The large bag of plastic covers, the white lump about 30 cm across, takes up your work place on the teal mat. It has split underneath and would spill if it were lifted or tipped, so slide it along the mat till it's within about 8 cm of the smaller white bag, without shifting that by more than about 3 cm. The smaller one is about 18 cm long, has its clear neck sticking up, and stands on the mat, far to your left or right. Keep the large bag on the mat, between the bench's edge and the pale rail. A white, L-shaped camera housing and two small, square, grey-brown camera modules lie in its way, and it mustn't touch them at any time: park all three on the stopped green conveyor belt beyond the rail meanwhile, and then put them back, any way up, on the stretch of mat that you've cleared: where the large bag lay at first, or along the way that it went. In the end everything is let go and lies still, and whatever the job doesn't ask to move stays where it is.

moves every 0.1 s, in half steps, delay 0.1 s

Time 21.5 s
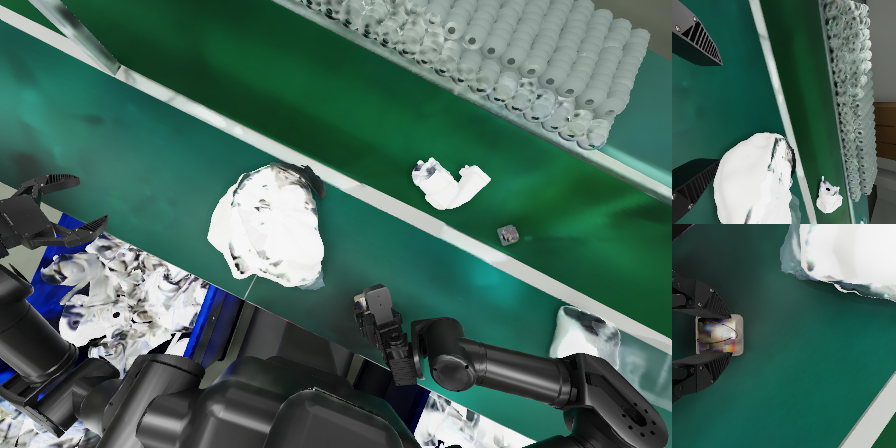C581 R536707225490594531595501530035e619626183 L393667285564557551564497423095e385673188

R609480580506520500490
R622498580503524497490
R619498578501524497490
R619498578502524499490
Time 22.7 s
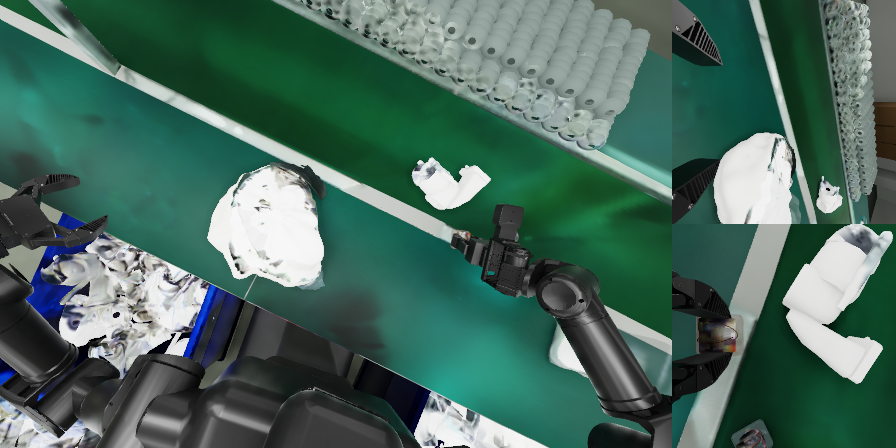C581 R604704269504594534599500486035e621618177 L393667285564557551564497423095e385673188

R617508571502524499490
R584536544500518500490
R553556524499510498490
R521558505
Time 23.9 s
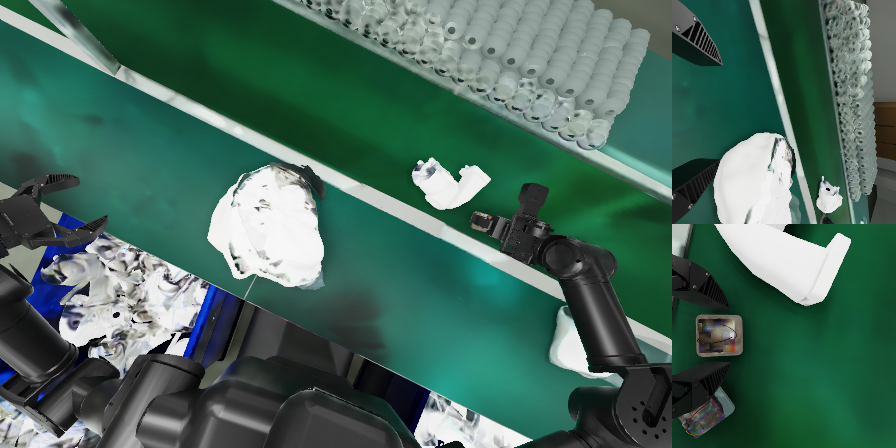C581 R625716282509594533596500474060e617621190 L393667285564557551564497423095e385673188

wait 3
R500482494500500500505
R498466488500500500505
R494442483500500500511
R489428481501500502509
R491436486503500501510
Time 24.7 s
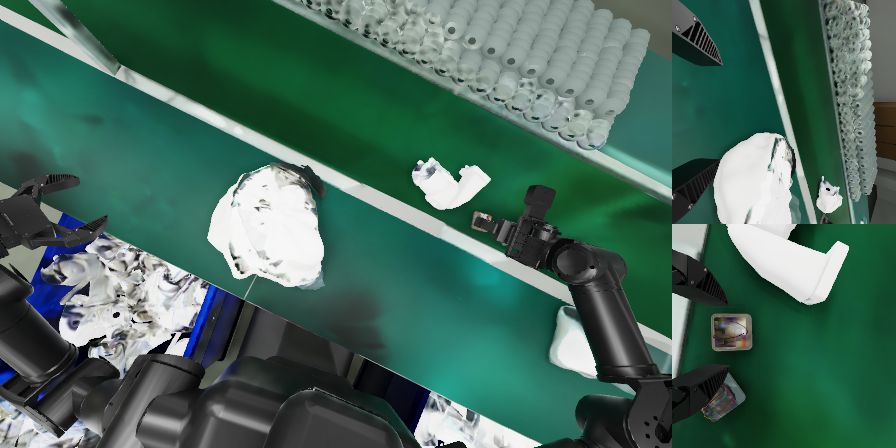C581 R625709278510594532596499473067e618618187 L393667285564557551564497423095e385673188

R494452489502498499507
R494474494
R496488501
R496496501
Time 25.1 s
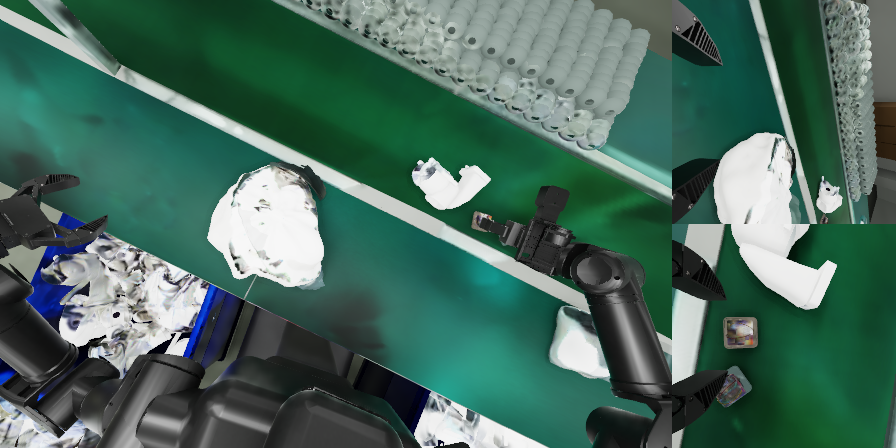C581 R624701276510594533596499473076e620616183 L393667285564557551564497423095e385673188

R496498499
hold
R496498501
hold
hold
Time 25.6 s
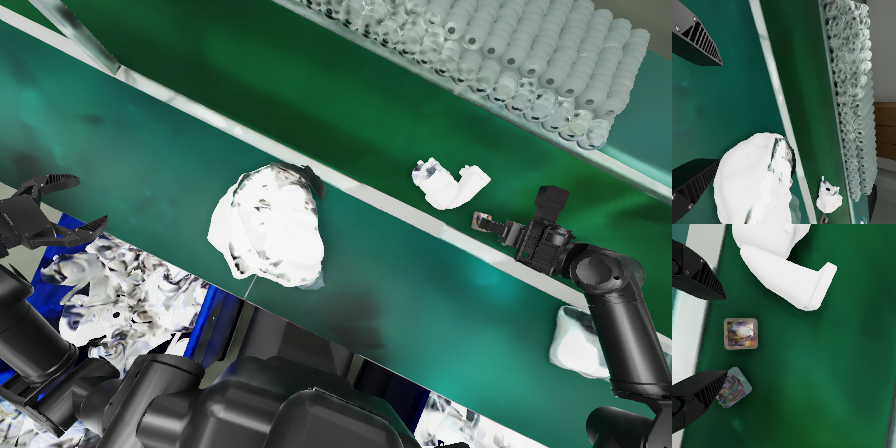C581 R624701276510594533596499474076e620615183 L393667285564557551564497423095e384673188

L499502503499502503500e496496499
L494506506500506511500e483480500
L490510514497514522500e468462501
L488518519494522530500e453440506
L490524527494528536500e447424512
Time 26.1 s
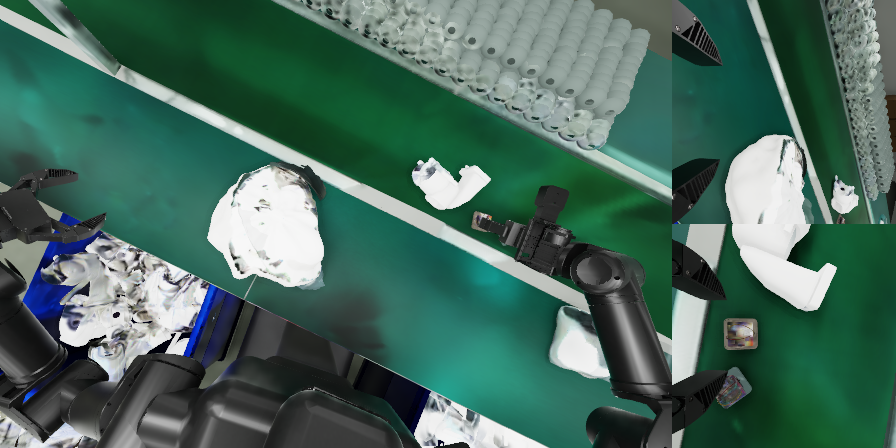C581 R624701276510594533596499474076e620615183 L391668287561564546558504419095e380667189

L494534532493534541500e446412521
L506542536491542539500e450402537
L520552538490548538500e457396553
L536564536491552533500e468400566
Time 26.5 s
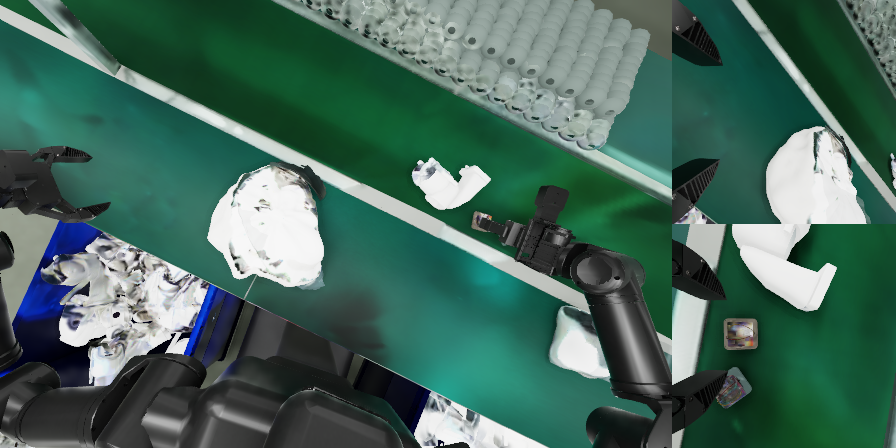C581 R624701276510594533596499474076e620615183 L392674295551581529531514406095e370649195

L551576529489554527500e484410580
L562588518487554522500e498424590
L570596505484554514500e510440594
L575598490484550508500e521456594
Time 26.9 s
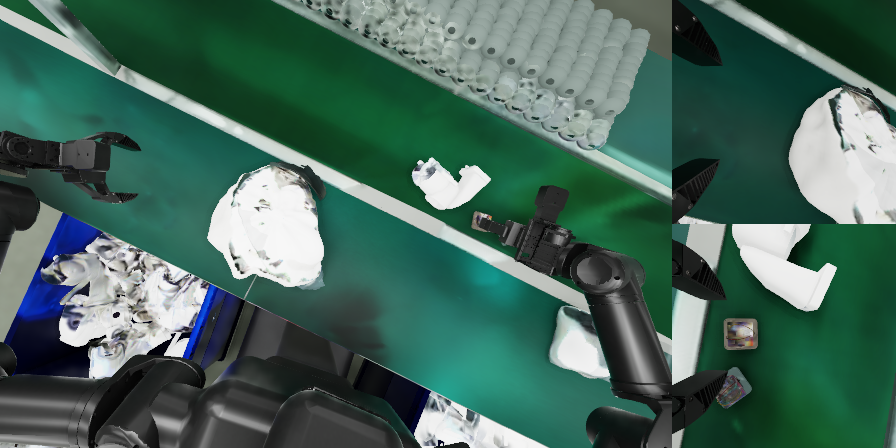C581 R624701276510594533596499474076e620615183 L404688301542590506489511401095e367632212

L574594480484544503500e526474586
L569586473485540499500e529488577
L560572472488532496500e528498562
L543556472490522497500e522504543
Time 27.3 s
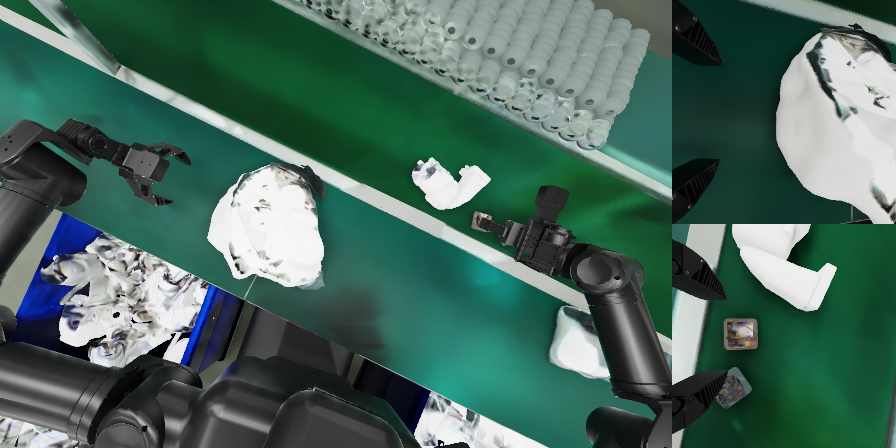C581 R624701276510594533596499474076e620615183 L420705298540590484459502409095e372626228

L525534481493512498500e513504525
L510514492e506502511
L499506498
hold
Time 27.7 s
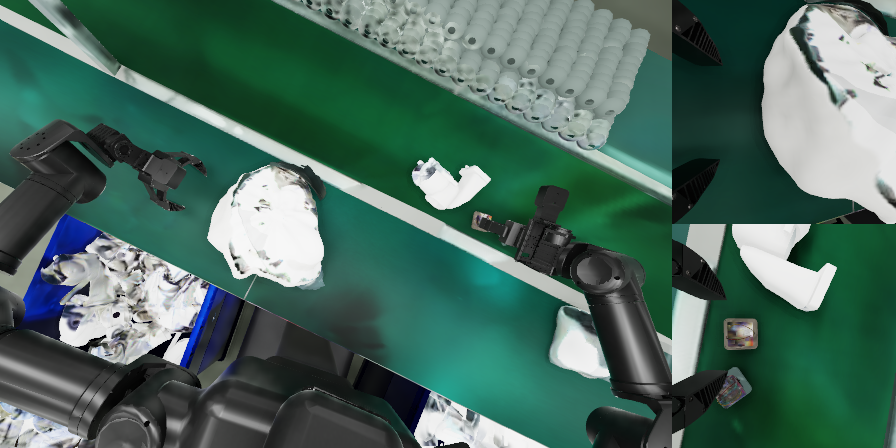C581 R624701276510594533596499474076e620615183 L424711294540589477452499412095e375627233

hold
hold
hold
L521512493500500500475
L537524485500500500475
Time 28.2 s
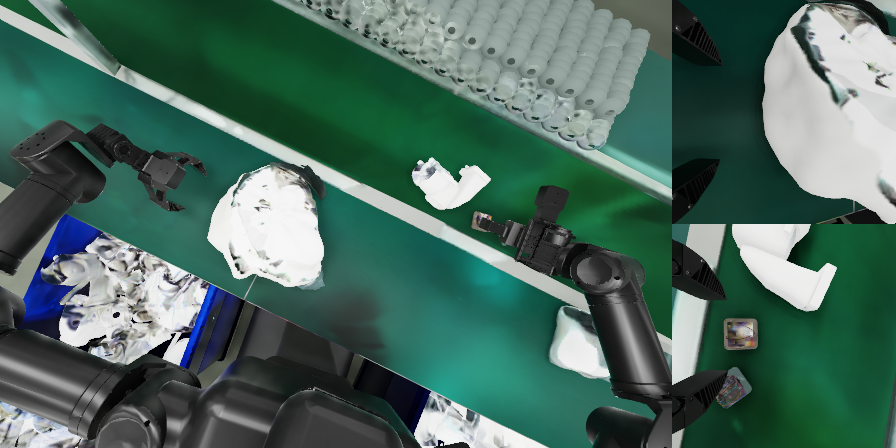C581 R624701276510594533596499474076e620615183 L425712295540589478452500412093e375627234

L543522478500502500469
L538518476500502500480
L536510476500502500491
L532508476
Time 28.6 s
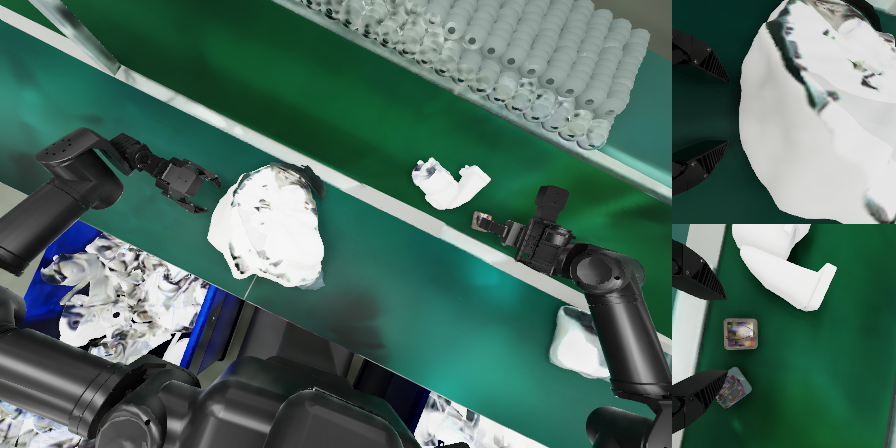C581 R624701276510594533596499474076e620615183 L433715291540589478452501413062e375627234

L534504477
L538502476
L548500472
L562500465
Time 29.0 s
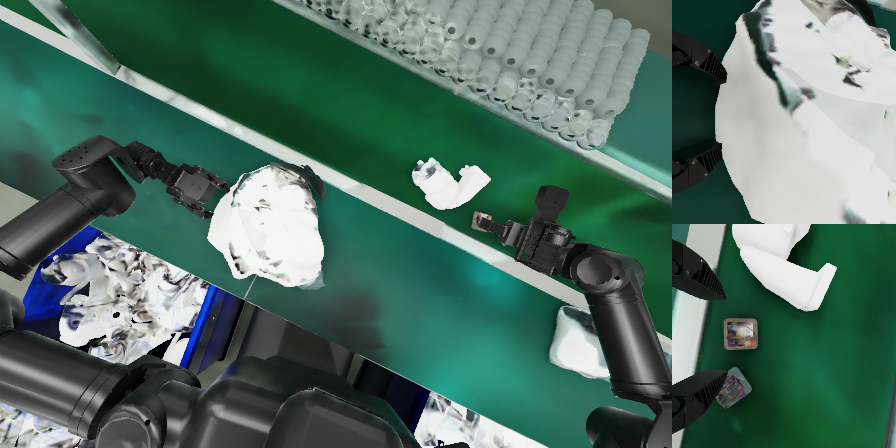C581 R624701276510594533596499474076e620615183 L439716288539590479453500412062e375627233

L574498457497504497500
L578498455
L590496449499504496500
L595494445499504496500
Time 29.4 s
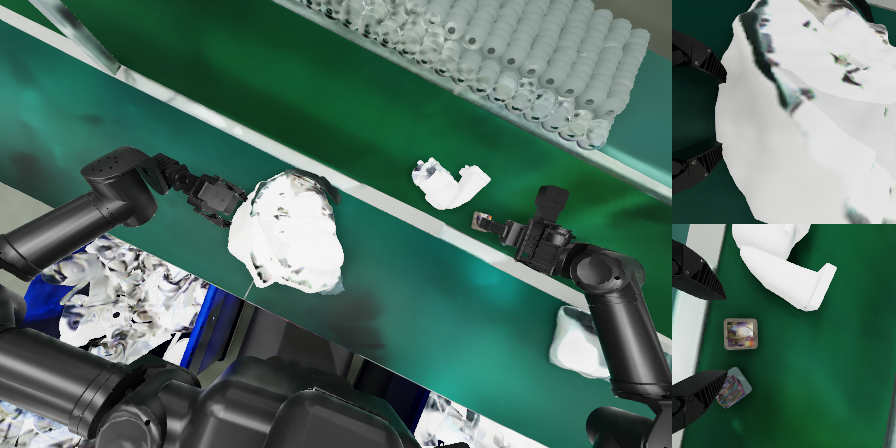C581 R624701276510594533596499474076e620615183 L452717282539590479454500411062e376627235

L598494442497506497500
L597496440497506497500
L597496440
L595496439
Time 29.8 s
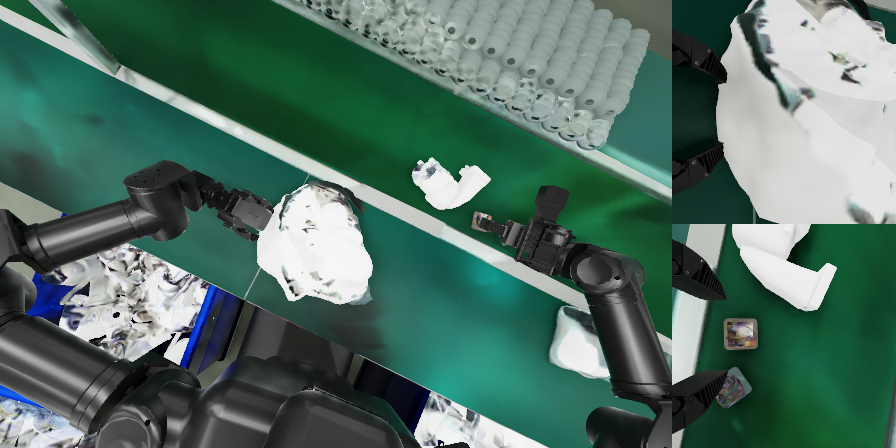C581 R624701276510594533596499474076e620615183 L469716273540589479454500411062e380627241

L597496438499506498500
L595496439
L594494437497506499500
L593494439497506499500
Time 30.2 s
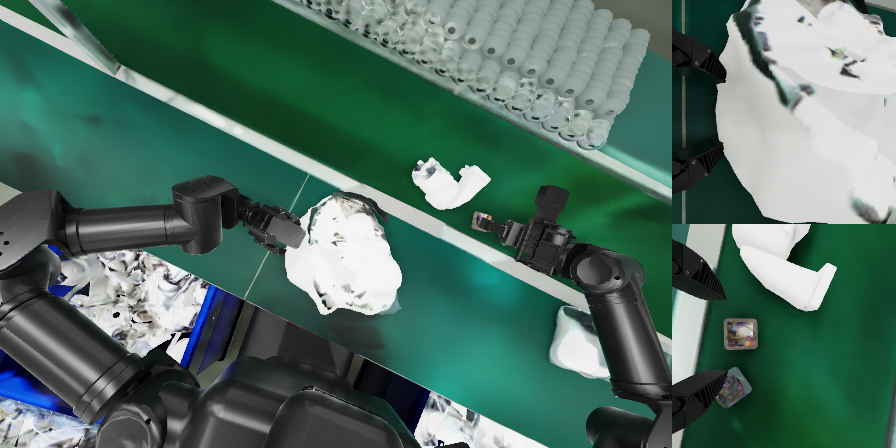C581 R624701276510594533596499474076e620615183 L488717264540590480454500411062e390627252

L594494441497506499500
L593496439
L592494442
L593494446
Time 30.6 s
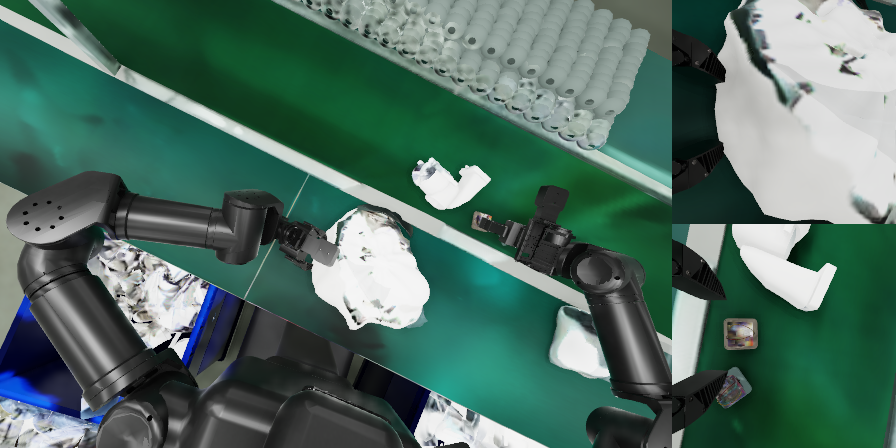C581 R624701276510594533596499474076e620615183 L505717254539590479453499412062e405628262

L593494446
L594494447
L593494446
L595494445
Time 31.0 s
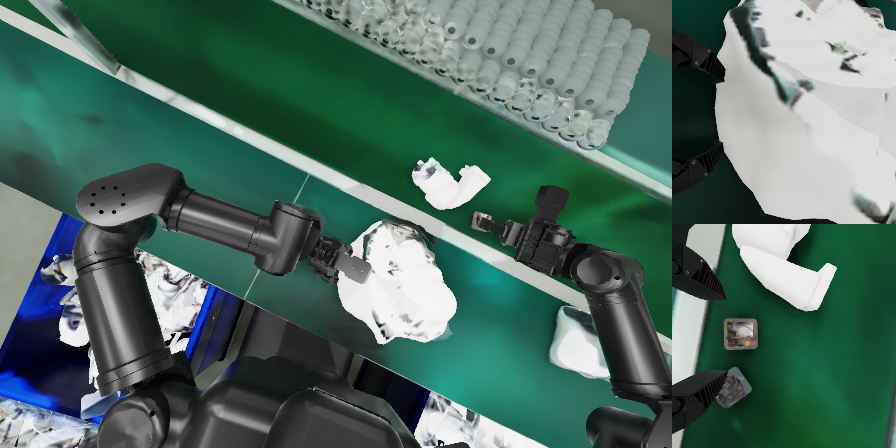C581 R624701276510594533596499474076e620615183 L523717245539590479453499412062e424632269

L595494445
L596494447
L594492447
L592492448
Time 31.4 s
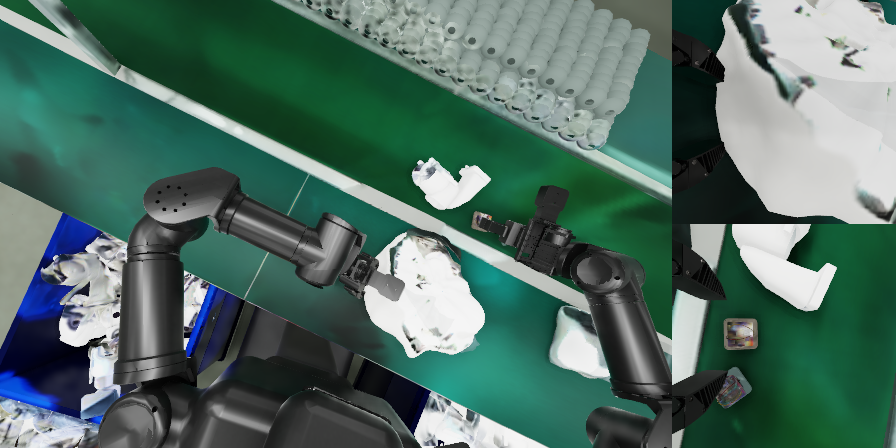C581 R624701276510594533596499474076e620615183 L541717235538590478452499412062e444636270

L581492454
L573492459
L562494465497500492500
L557492469495500487500
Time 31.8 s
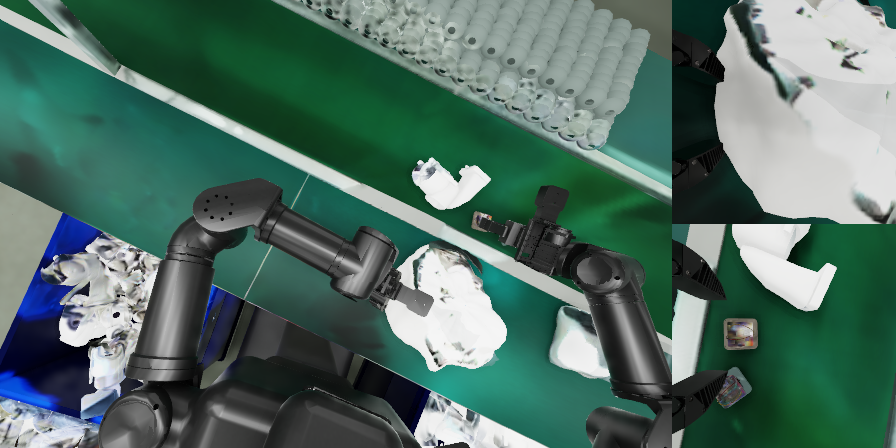C581 R624701276510594533596499474076e620615183 L555717228539590478452499412062e459639267

L551492471490500484500
L551492469489502481500
L549492470488502479500
L544494469489500481500
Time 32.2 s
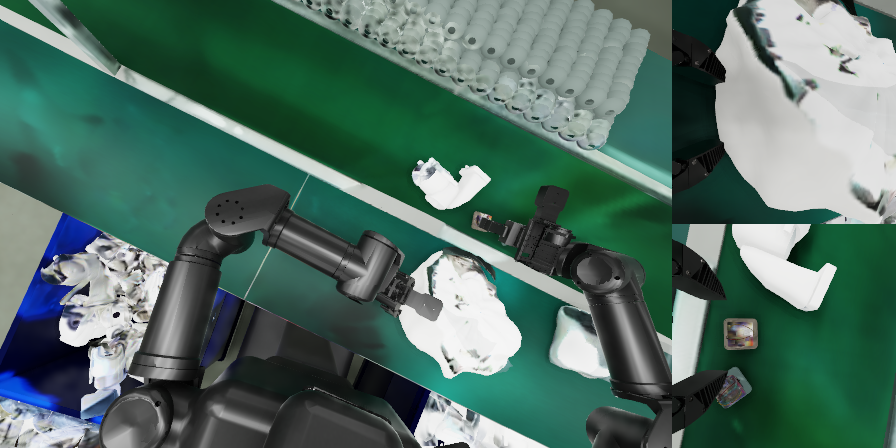C581 R624701276510594533596499474076e620615183 L565716223548584474452500412062e462644265

L543496472489500481500
L543496472489502481500
L543496472489502481500
L543496472489500481500
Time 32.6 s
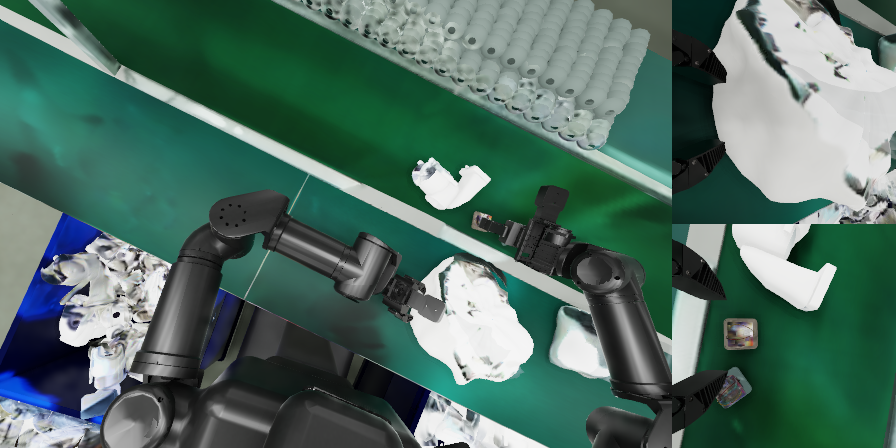C581 R624701276510594533596499474076e620615183 L573716219559574468452500412062e461649263

L542494468489500481500
L542494468488502483500
L542494468488502483500
L542494470489502481500e506544475
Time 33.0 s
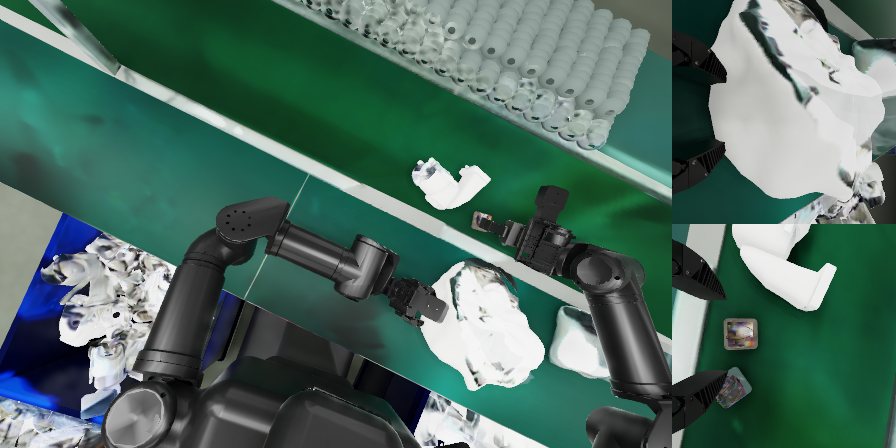C581 R624701276510594533596499474076e620615183 L582716215567564463452500412062e461656260

L542496468489502481500e507546472
L543494466487500481500
L543492466489502481500
L542494468489502481500
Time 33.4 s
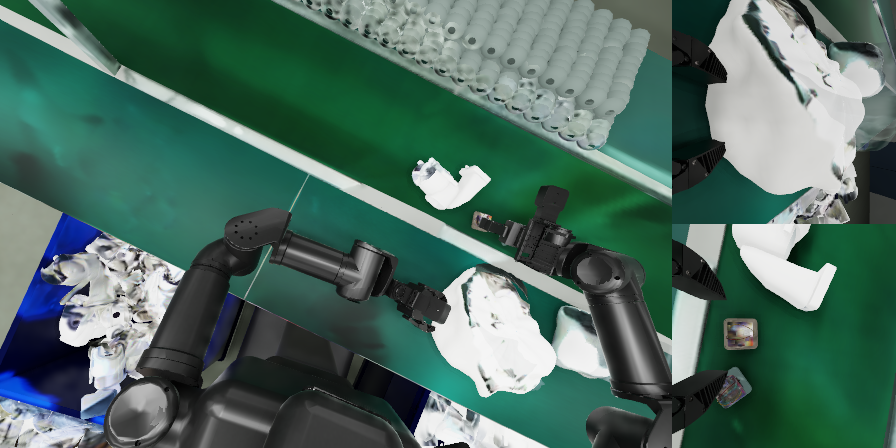C581 R624701276510594533596499474076e620615183 L590715211575552459452500412062e463663255

L537494472490502484500
L533496473491502486500
L519496481495502491500
L505496485
